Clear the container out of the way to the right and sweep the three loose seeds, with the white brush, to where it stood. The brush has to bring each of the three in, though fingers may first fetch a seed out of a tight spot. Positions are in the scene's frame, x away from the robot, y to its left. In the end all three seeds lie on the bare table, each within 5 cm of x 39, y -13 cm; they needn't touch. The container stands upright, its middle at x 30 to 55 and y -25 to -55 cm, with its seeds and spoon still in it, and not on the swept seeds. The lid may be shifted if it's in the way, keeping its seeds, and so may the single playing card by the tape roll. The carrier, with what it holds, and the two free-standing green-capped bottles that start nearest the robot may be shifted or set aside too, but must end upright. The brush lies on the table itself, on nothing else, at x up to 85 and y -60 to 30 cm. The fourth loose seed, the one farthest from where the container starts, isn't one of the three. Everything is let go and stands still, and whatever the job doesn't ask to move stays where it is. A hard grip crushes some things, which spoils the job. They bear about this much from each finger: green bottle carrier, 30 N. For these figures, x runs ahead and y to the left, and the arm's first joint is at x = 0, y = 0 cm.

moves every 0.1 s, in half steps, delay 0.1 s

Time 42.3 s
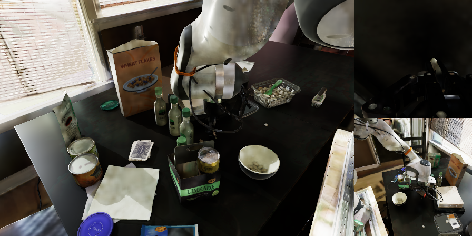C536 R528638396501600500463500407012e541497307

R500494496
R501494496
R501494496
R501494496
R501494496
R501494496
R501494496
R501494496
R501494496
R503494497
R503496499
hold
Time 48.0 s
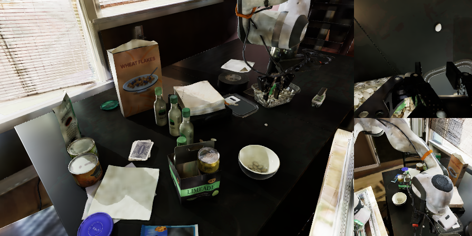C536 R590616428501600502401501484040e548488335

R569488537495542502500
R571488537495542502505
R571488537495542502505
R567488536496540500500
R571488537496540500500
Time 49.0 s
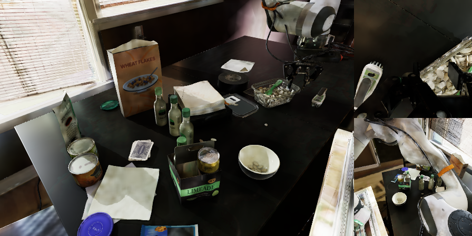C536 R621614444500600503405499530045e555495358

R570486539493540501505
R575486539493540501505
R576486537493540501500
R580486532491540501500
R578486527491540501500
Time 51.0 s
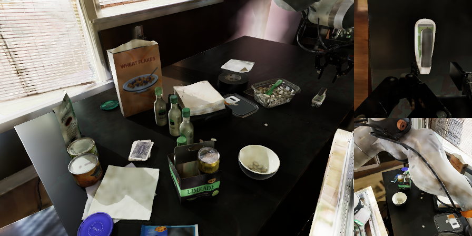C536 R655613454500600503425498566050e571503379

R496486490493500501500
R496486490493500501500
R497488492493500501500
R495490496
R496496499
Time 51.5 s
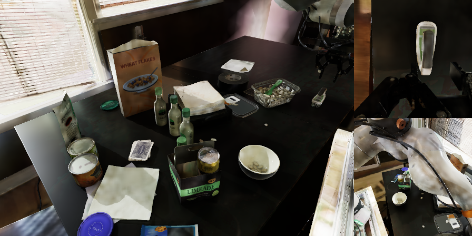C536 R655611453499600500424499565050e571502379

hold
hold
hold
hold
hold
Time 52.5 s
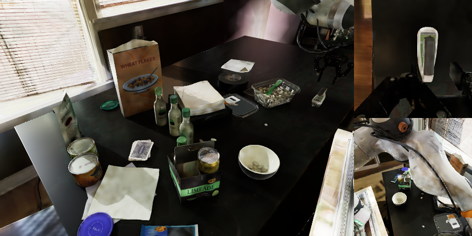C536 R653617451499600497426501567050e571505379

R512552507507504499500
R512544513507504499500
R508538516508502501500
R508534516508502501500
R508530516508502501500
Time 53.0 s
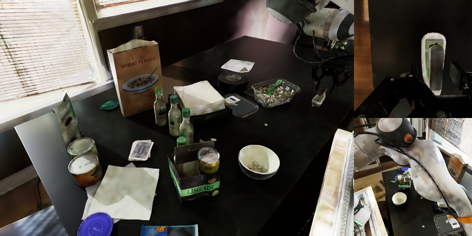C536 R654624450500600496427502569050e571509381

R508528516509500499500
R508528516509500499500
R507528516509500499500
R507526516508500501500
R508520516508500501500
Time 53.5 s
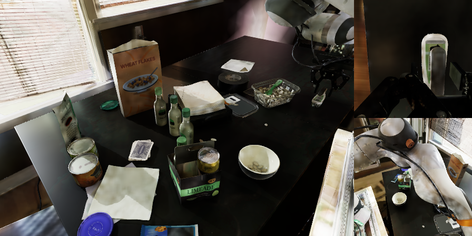C536 R653628450500600496428502569050e571511382

R511516515509500499500
R511510515509500499460
R509510515509500499460
R507508516508498501460
R507508516508498501463
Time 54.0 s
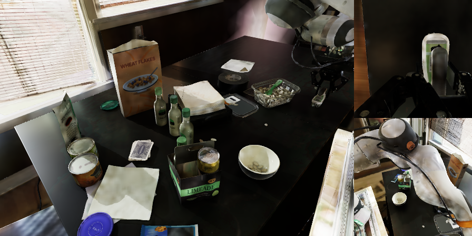C536 R654629451500600497428502569027e572512382

R506508511506498500472
R504504506504498501481
R501506503502498501484
R500504500502498501484
R498504499502500501484
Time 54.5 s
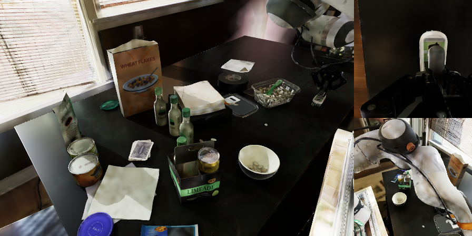C536 R655629452500600500428500569015e572512383

R496504499
R497504497
R495504496
R495504496
R495504496
R495504496
R495504496
R495504496
R495504496
R495504496
R495504496
R495504496
R497478490
R500450485
R506444457
R512442427
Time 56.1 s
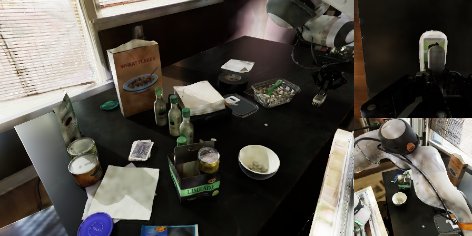C536 R657628453501600501428500569015e572511382

R512448401
R480458395497502503490
R451466398
R427472408
R407474426499502502490
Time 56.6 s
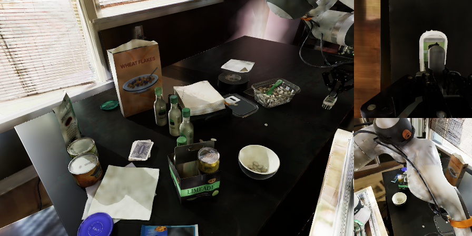C536 R656624438500600499428501569015e568506377

R397474441
R394474453
R421474466502508501490
R422474469504510501490
R420476468503510503490
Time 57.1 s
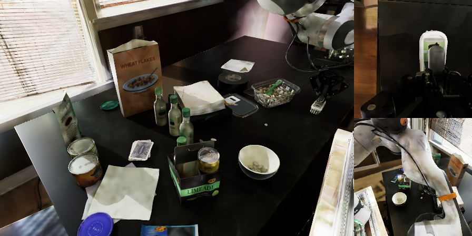C536 R639624432501600499427501568015e558501366

R410476466503510503490
R428476471501508503490
R424476469502508501490
R420476468501510503490
R410478466501510503490
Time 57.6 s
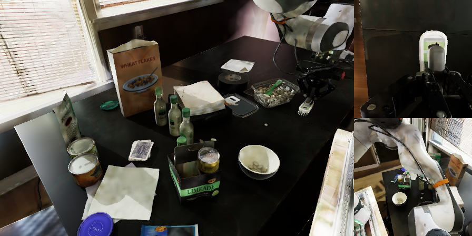C536 R626624429501600499427501569015e552499357

R428478471501510503490
R424478469502510501490
R420478468501510503490
R411480464501510503490
R430480470501508503490
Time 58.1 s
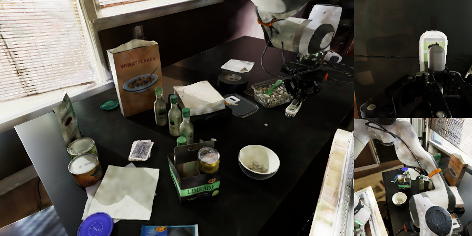C536 R611624426501600500428501570015e548497347

R427480468501508503490
R423482467501510503490
R413482465501510503490
R431482468501508503490
R427484466499508502490
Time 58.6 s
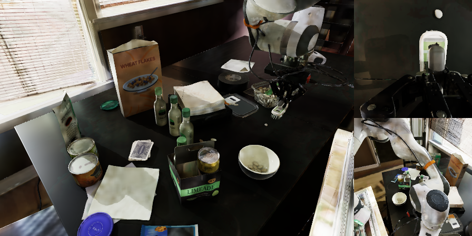C536 R596623424501600500429500570015e545495337

R426486464499510502490
R415486464499510502490
R434486467499508502490
R429486467499508502490
R425488466497508501490
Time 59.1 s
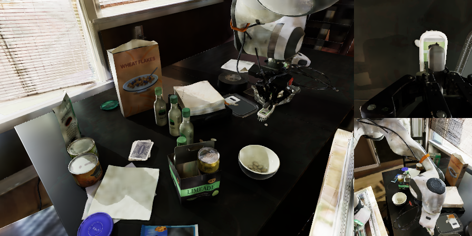C536 R582623421500600501430499571015e543494328

R417488466497508501490
R434488471498508499490
R430486472498508499490
R425486472498508499490
R415486470496506499490
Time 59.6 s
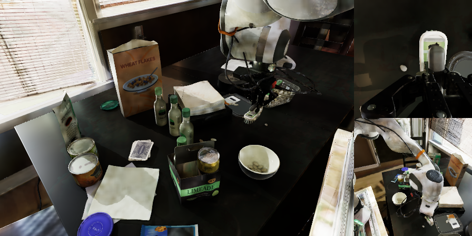C536 R568623417499600501431498573015e542494320

R435486474496506499490
R431486472497506497490
R430486472497506497490
R419488472497506497490
R437488475497506497490
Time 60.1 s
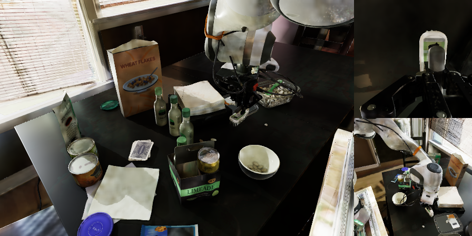C536 R553623414498600501432498573015e542494314

R435488474497506497490
R433488473497506497490
R422488473498508495490
R441488476498506495490
R437490475498506495490
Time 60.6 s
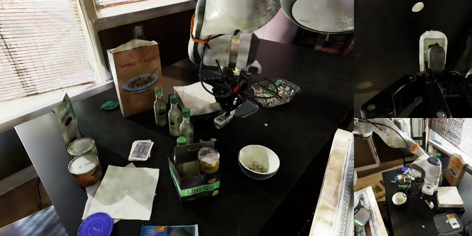C536 R538623411497600501433497574015e542495310

R435492474498506495490
R426492475498506495490
R446494478499506493490
R444494479497506492490
R446498478497506490490
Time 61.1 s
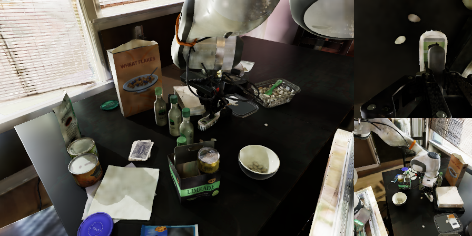C536 R524622408496600501433496574015e542495307

R446498478497506490490
R461498480497506490490
R477510482497504490490
R491520485497504490490
R498526488495504491490
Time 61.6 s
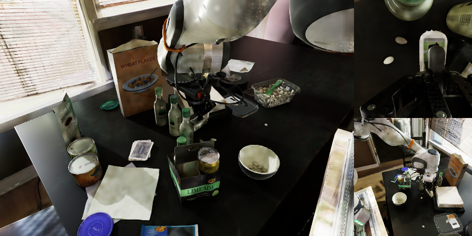C536 R514623406496600502434496575015e541498306

R501522492497504492490
R502520494496506494490
R503516497498506495490
R503516497497506497490
R501516496497506497490
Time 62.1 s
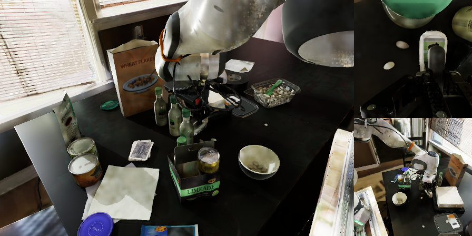C536 R514628405499600501433498574015e540501306

R501518496497506497490
R501514498499506497490
R503508499499506497490
R503506499499506497490
R503506499499506497490
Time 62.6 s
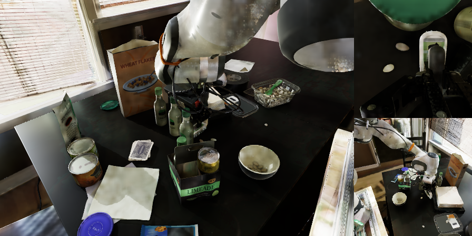C536 R514629405499600501433499575015e539502306

R503506497499506497490
R503506497499506497490
R503506497
R505506498
R505506498
R505506498
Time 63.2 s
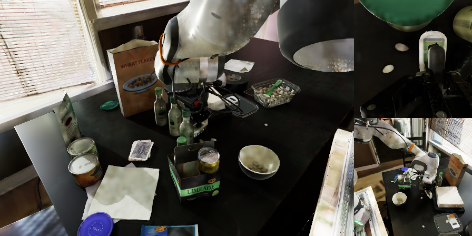C536 R514629405499600501435499576015e539502306

R508504490499492497490
R512502486499482497490
R523500475499466497490
R532498463499454497490
R542498454499446497490
R550496447499444497490
R555492444496442499490
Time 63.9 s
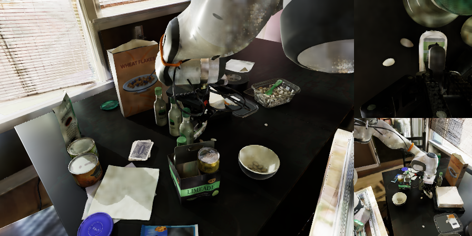C536 R515630404499600502418498557015e540501305

R556492443496442499490
R556496443494442498490
R553494444496444500490
R550492445496444500490
R550496447496442500490
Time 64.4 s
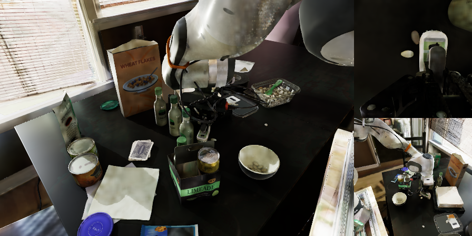C536 R522630399500600502403500525015e542498302

R551494447496442500490
R551498449496442500490
R555492453494442500490
R558488457494442500490
R568492465496444500490
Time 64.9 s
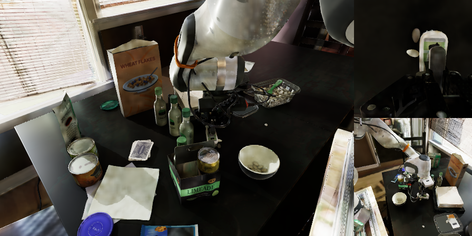C536 R528630395501600502400501490015e543495301

R575492474496444500490
R581494487496458500490
R577494497495470502490
R570498502495482502490
R564496502495486502490
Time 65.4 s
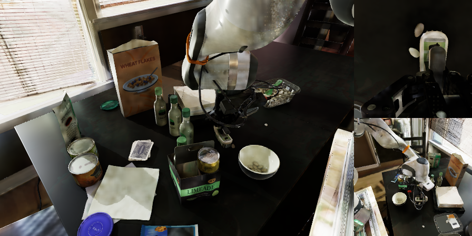C536 R539630396501600501406501467015e544492303

R551496497497490501490
R544494492497494501490
R539492488
R539492488
R541496490
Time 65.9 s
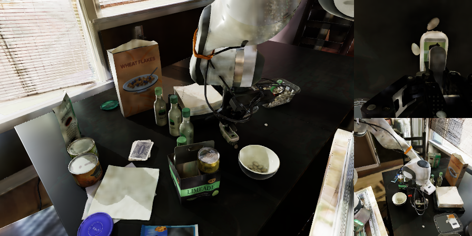C536 R544630398500600501407501464015e544491306

R542496491
R543494494
R542492491
R537492489
R529490486
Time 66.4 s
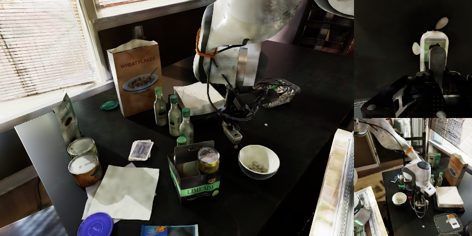C536 R547630400500600501407500464015e544491307

R524490484
R521492485
R500500500500500500490
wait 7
R489476500
R479452498
R466448471498488499490
R457448442497476501490
R462460433497476501490
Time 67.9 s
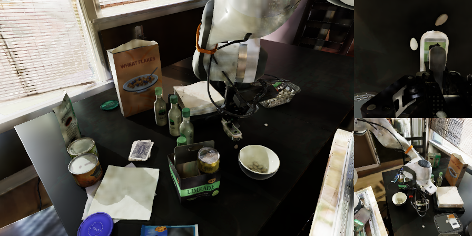C536 R543626399500600501408500460015e546489306

R472476420498474499490
R483484420498472499490
R489488425497470497490
R495490442496476499490
R499500454498482499490
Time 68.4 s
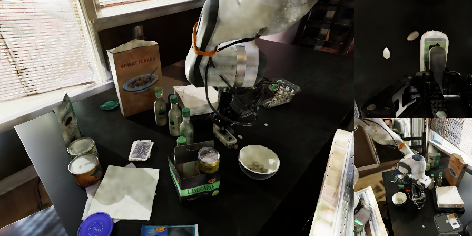C536 R536625387500600500415500447015e550485298

R503508465498486499490
R503512471498488499490
R503508477497490501490
R503508486499494502490
R505508493
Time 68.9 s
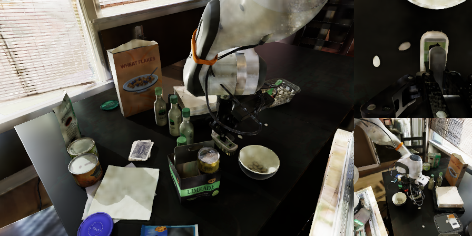C536 R536628382501600500419500442015e550485297

R506512496
R507514499
R506516500
R504512501
R502508505
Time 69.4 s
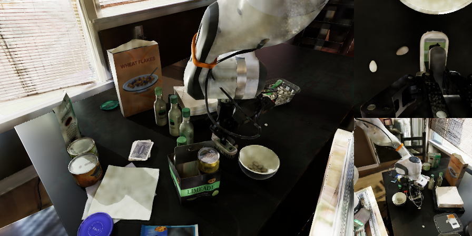C536 R536630381500600499419499442015e550485297

R503508503
R503508503
R503508503
R503506503
R503506503
R503506503
R503506503
R522504511
R538502518
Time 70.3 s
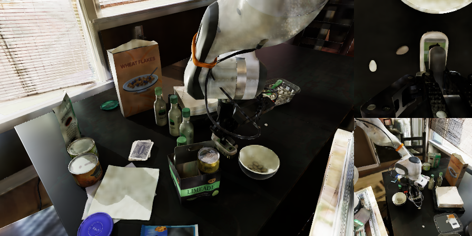C536 R536630381499600499419499441015e550485298

R560500533501496498490
R574500541
R568504534
R563506532501496498490
R557500525501494498490e491508511
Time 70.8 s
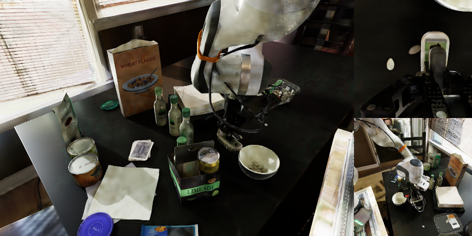C536 R543630387499600499420499441015e549485302

R559502526501494498490e490512513
R556506522
R545500516
R546502514500496496490e490514503
R549506518e489518506
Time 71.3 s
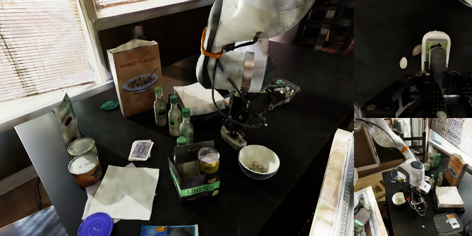C536 R547630390498600500421499439015e548485305

R545510516
R540506512
R537504509
R533504505
R528508500
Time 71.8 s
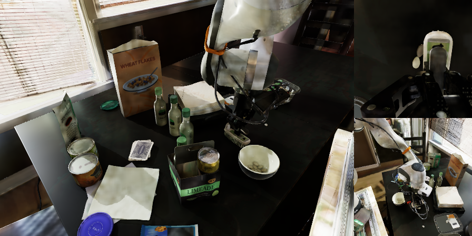C536 R551630393498600500421499439015e548485308

R524508499
R523504496
R500500500500500500490
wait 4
Re500500500
Re500500500
hold
R495476496
R490452492
R516446509500502500490
R542448519498506499490
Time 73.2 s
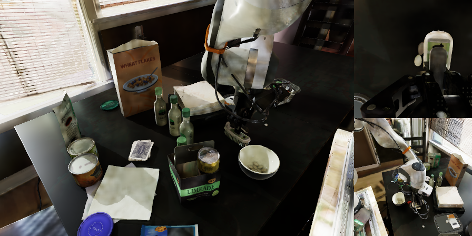C536 R550627395499600502422500438015e548485308

R560458522496510500490
R576472526494510500490
R578480531493510501490
R579486534492508503490
R581488539492506503490
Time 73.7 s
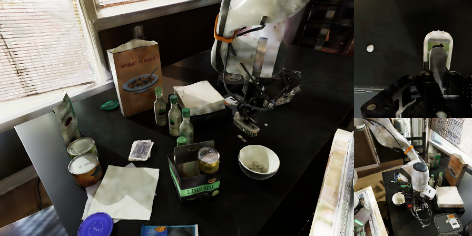C536 R563624403500600503418502444015e549484313

R582490542493506501490
R578490542493504501490
R576490546493504501490
R575492550494504500490
R574492551496504499490
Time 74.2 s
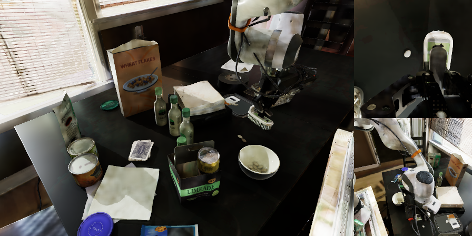C536 R578623411499600501415500448015e549484325

R572496551496504499490
R566498546496504499490
R557498540
R540510529
R523520518
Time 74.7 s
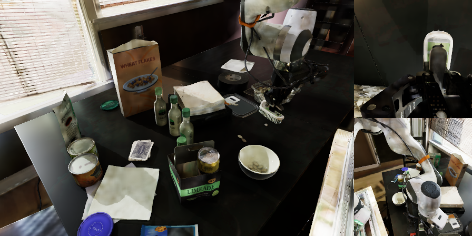C536 R591624420500600501412500452015e549487335

R511526509
R503524503
R499520504
R499518504
R498518506
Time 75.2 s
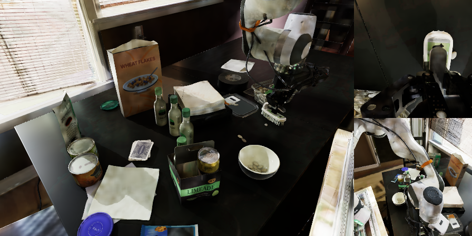C536 R592628420501600500413501451015e548490339

R500518506
R500518506
R500512506
R500508506
R498508506
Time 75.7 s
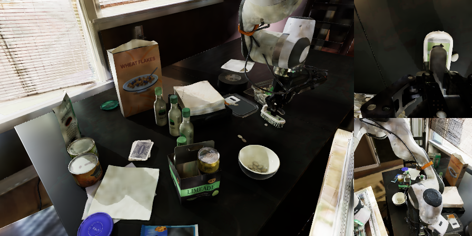C536 R592630420500600500413500451015e547492339

R498508506
R498508506
R498508506
R498508506
R498508506
R498508506
R497508503504500491490
R494504500509500484490
R483502489511502478490
R473498476512502475490
R456498460510502480490
R444500447506502485490
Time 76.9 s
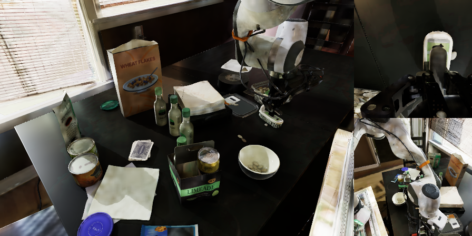C536 R589630419509599505414510450015e545493333

R430500439503504493490
R420502435
R436500446
R441504448
R451504455
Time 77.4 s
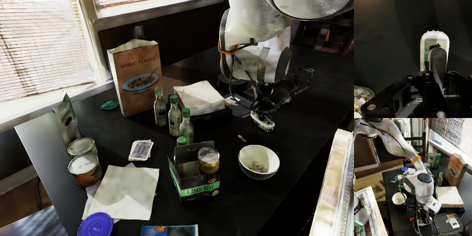C536 R577630412512599508414515451015e542494320

R457500457496504500490
R459504458494504500490
R464498460494504500490e510482476
R463498459494504500490
R462500461494502500490
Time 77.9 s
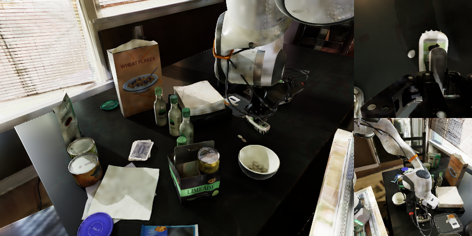C536 R572630410513599509414515451015e542494316

R466504462493502501490
R469500464493502501490
R469498464493504501490
R467494463493504501490
R469494466493502501490
